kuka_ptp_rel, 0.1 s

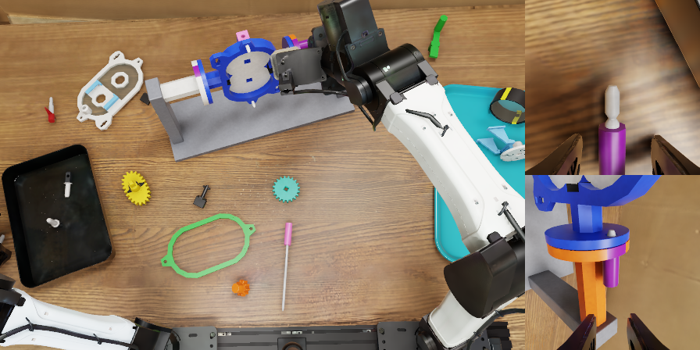R joints 25 105 104 -46 7 -82, 469 -51 279, 69 17 -71, 68 19 71, 21. L joints 69 124 84 -47 14 79, 187 611 15, 26 -5 -96, -20 -98 0, 44. Camera 30 42 908, 33 2 -94, -2 -100 -2

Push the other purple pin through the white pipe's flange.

R: GRIP(20.2)
L: PTP_REL {A1 0.01, A2 -0.04, A3 0.00, A4 -0.05, A5 0.11, A6 0.00}
L: GRIP(1.6)
